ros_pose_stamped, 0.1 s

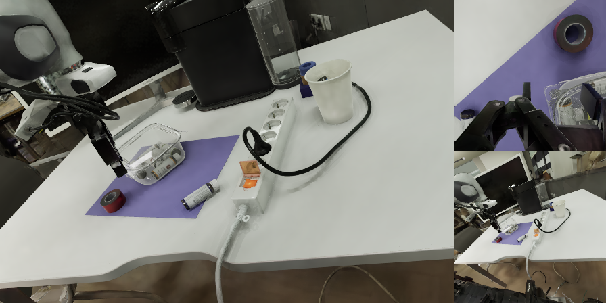R 467 44 98, -4 7 -100, 77 64 1, 59. Camera 35 -421 374, 76 39 -52, 21 -90 -38
pose: {position: {x: 0.4671, y: 0.0442, z: 0.0977}, orientation: {x: -0.424, y: -0.905, z: -0.021, w: 0.035}}
gripper: {position: 0.0590}

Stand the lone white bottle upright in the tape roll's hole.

pose: {position: {x: 0.4566, y: 0.0099, z: 0.1006}, orientation: {x: -0.413, y: -0.906, z: -0.039, w: 0.083}}
gripper: {position: 0.0592}
